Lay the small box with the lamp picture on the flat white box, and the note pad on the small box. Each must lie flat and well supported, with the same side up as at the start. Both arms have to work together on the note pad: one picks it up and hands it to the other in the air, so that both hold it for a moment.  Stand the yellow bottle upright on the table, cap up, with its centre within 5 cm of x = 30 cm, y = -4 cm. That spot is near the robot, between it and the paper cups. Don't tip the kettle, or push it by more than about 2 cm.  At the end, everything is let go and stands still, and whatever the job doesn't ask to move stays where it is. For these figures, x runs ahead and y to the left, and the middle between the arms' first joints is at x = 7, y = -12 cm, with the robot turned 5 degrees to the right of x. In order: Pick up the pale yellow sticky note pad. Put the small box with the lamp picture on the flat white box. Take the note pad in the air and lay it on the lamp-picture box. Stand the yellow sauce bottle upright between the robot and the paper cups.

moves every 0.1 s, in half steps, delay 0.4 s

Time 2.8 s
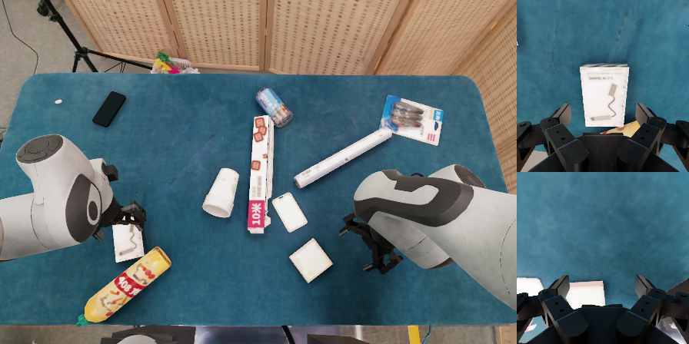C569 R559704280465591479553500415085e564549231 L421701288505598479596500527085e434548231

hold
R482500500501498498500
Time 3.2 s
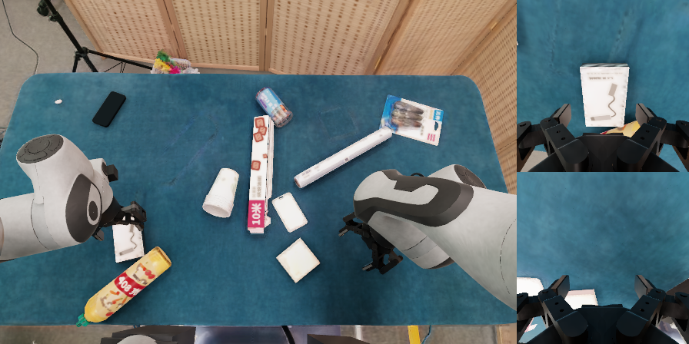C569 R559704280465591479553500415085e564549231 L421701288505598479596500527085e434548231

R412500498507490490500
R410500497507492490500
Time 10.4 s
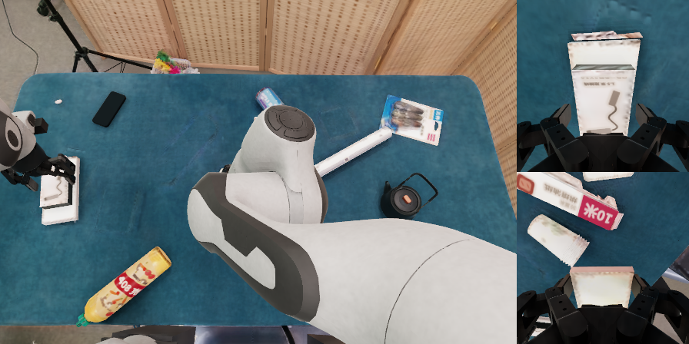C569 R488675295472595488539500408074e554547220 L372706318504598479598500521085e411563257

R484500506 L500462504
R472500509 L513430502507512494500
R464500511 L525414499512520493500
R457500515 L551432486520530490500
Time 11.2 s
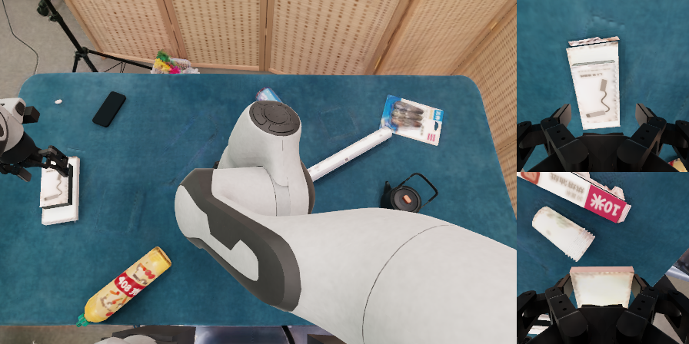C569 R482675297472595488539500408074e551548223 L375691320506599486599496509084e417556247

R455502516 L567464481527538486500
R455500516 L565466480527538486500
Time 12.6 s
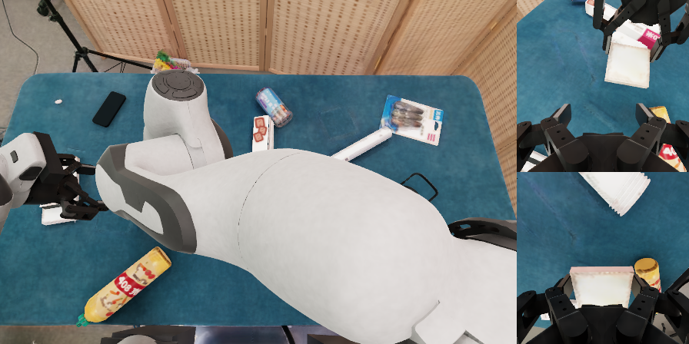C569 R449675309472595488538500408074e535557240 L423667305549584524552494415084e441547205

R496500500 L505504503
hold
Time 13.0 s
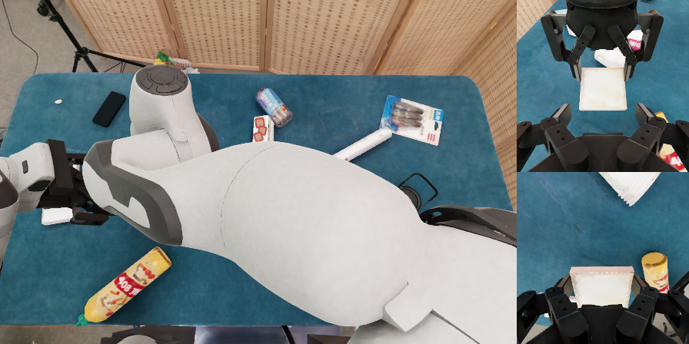C569 R444675311472595488538500408074e533559242 L431668305557579524539499408084e440547205

hold
hold
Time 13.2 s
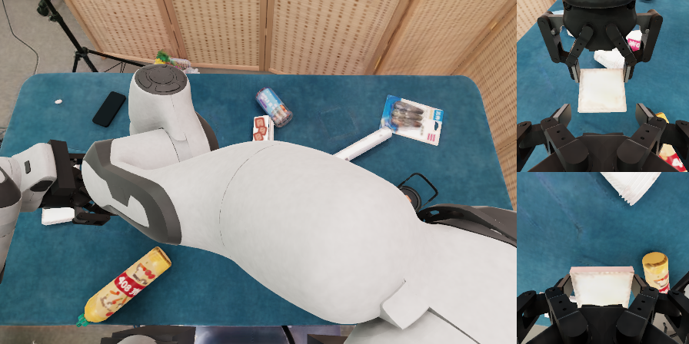C569 R444675311472595488538500408074e533559243 L431667305557579524539500408084e439547206

hold
L509514504
L516524508500498500500
L517530510
L513522510
L509514509
L508514506
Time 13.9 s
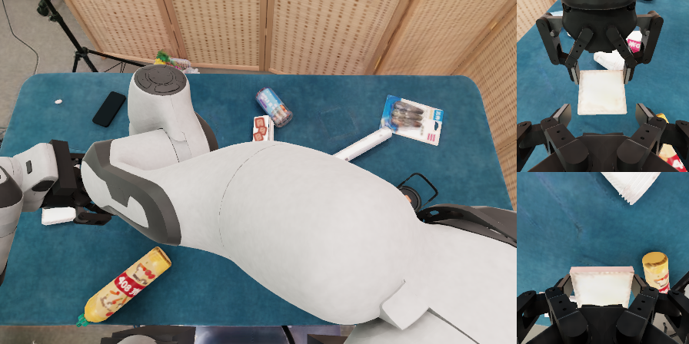C569 R444675311472595488538500408074e533559242 L432669305557579524539500408084e439547206

L506516505
L506514505
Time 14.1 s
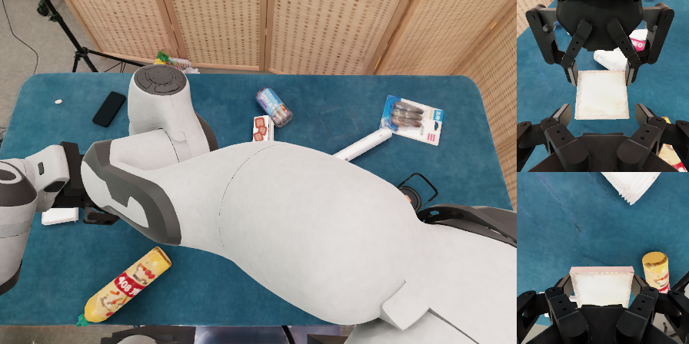C569 R444675311472595488538500408074e533559242 L434672306557579524540500408084e438547209

L506514505
L506512505
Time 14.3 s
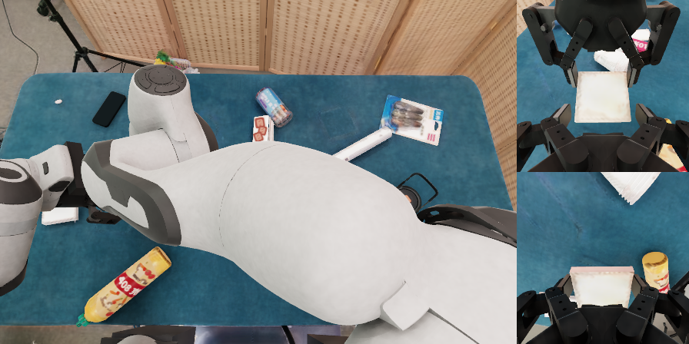C569 R444675311472595488538500408074e533559242 L435673307557579524540500408084e438546210

L503508504500498500460
L499502502500498500460
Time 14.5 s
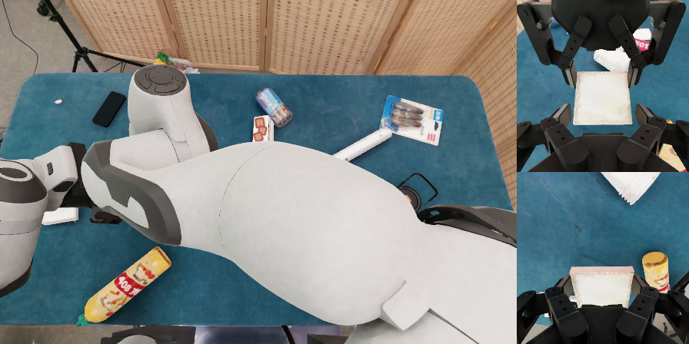C569 R444675311472595488538500408074e533559242 L436674307557579524540500408084e438546212

L499500502502500501460
L500500500500500500460
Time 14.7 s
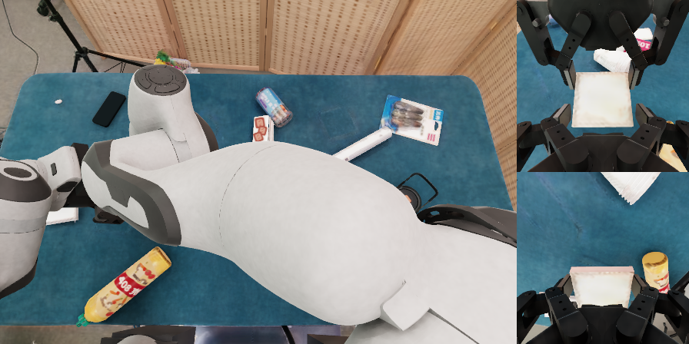C569 R444675311472595488538500408074e533559242 L436675307557579524540500408084e437546212

L500500500500500500460
L500500500500500500460
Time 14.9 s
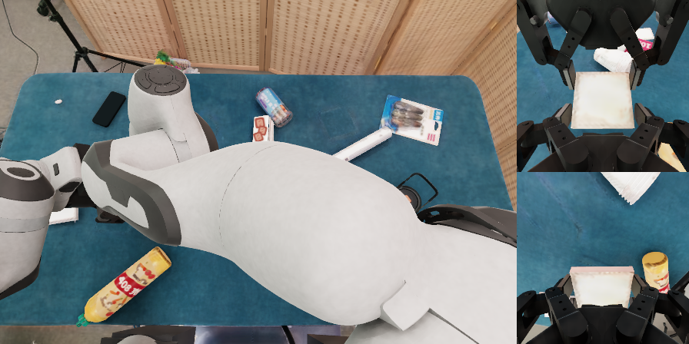C569 R444675311472595488538500408074e533559242 L437676308557579525540500409073e437546213

hold
hold
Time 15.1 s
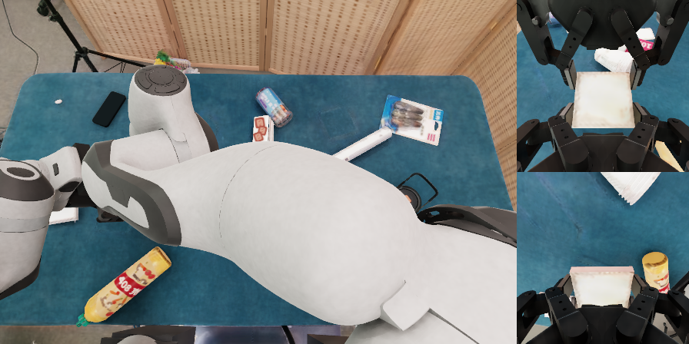C569 R444675311472595488538500408074e533559242 L437676308557579525540500409073e437546213

R500498500500500500514
R500498500500500500511
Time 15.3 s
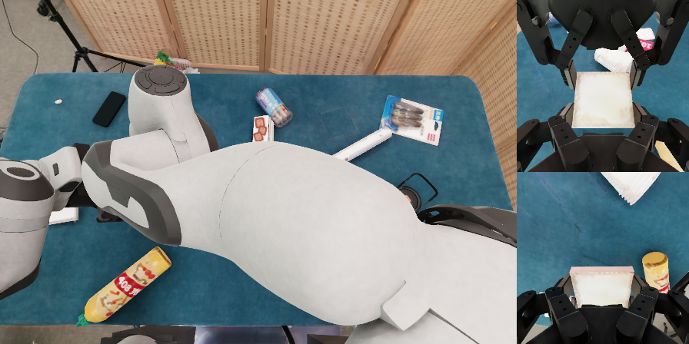C569 R444675311472595488538500408074e533559242 L437676308557579525540500409073e437546213

R500498500500500500511
R501498498500500500505
R510486502 L483502494
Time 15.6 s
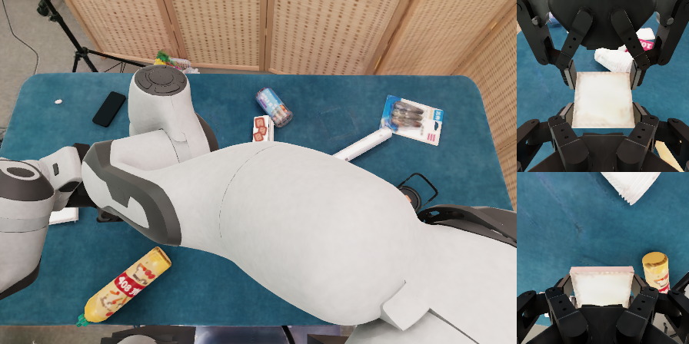C569 R444675311472595488538500408074e533559242 L437676308557579525540500409073e437546213

R519470507 L468504487
R547448504 L442508483500502500490
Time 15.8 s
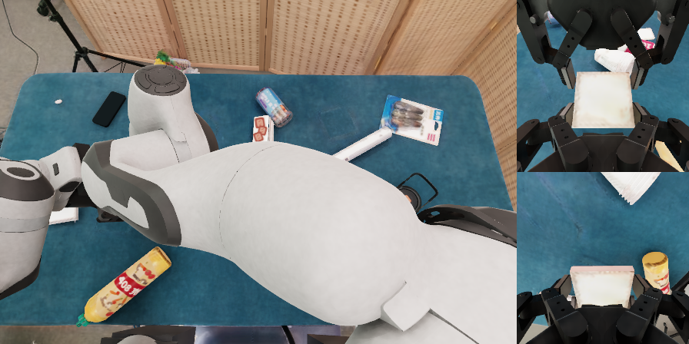C569 R444675311472595488538500408085e533559242 L437676308557579525540500408073e437546213

R569442500 L425510485
R594454485 L410516504498506499490
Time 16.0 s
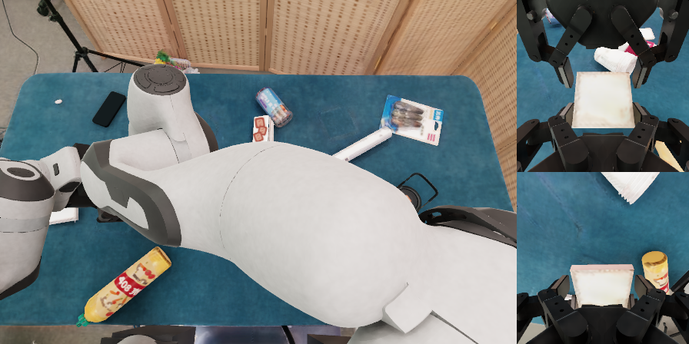C569 R444674311472595488538500408085e534558242 L436676308556579525541500409073e437546213

R602466476 L408518516498510499490
R606474468 L408522527498512499490
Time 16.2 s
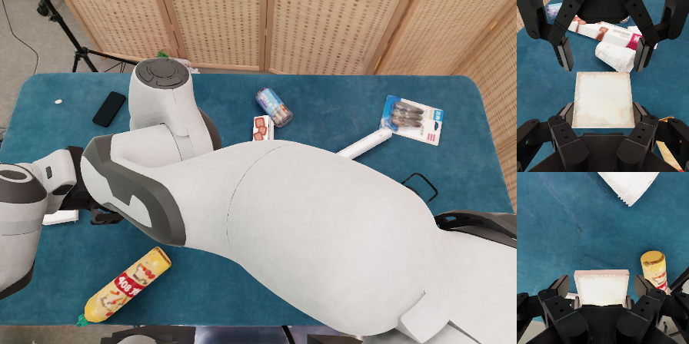C569 R448669312471595488538500407085e537556239 L431676306556579525540500409073e436546214

R605468470 L406520526501510498490
R602466471 L406518522501510498490
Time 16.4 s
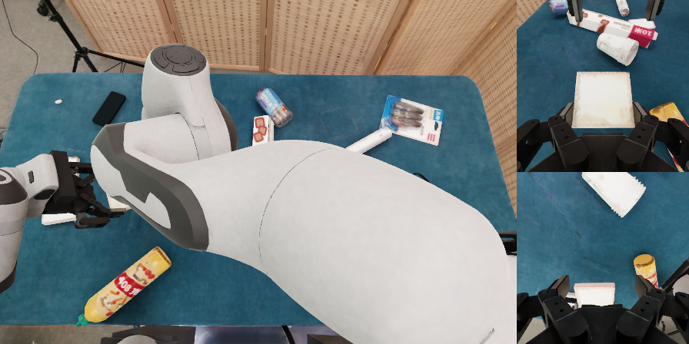C569 R454664311472595488538500407085e540553236 L424677305556579525540501408073e434546217

R604468472 L406518522498510499490
R604470472 L407520524498510499490
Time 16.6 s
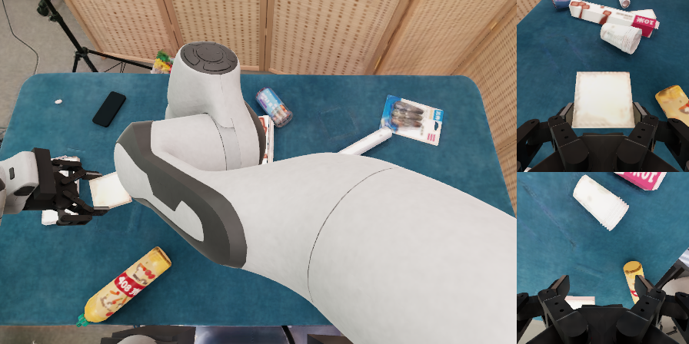C569 R465661308472595488538500407085e547550229 L414680307557579522536500407073e429547224

R607470471 L407520524499510497490
R607470471 L407524522499510497490
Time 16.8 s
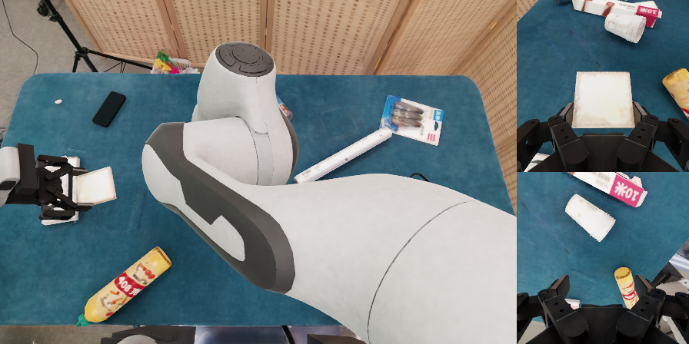C569 R476657305472595488538500407085e553548222 L404682310558579521533501406073e424549232

R606470473 L407526522498510499490
R593472476 L422532520500508500490
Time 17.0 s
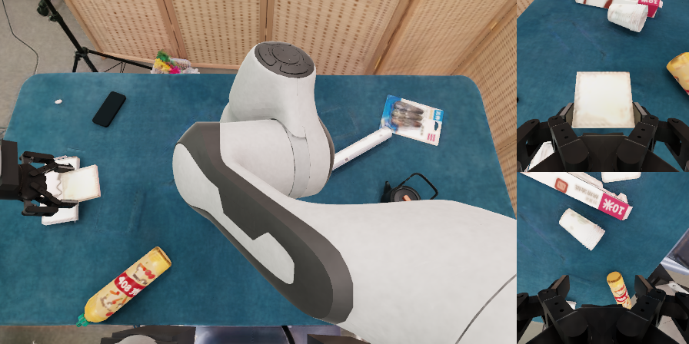C569 R487654303471595488538500407085e558547214 L394684312558579519530500405073e419552239

R584476478 L435536516500506500490
R559484484 L462532506
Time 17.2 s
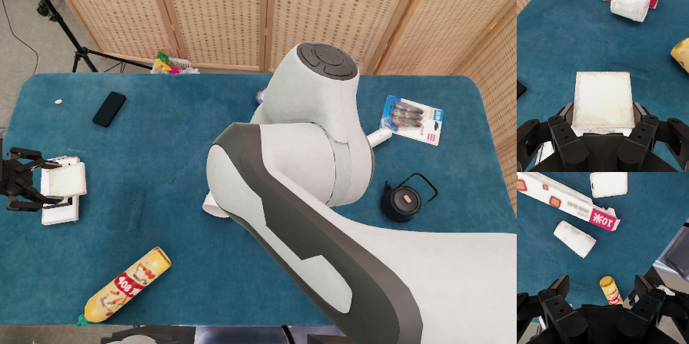C569 R501649299471595488538500407085e565547205 L382687315559579516526500403073e413557247

R540492490 L480526504
R517498497 L497512501
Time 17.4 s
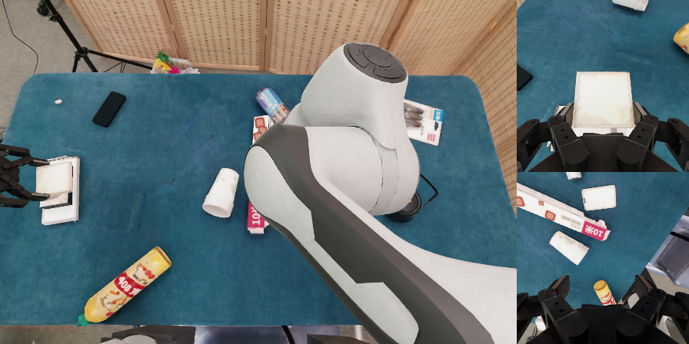C569 R508647297471595488538500407085e568547199 L375690317560579515524500403073e409560251

R507500499 L497504501
hold
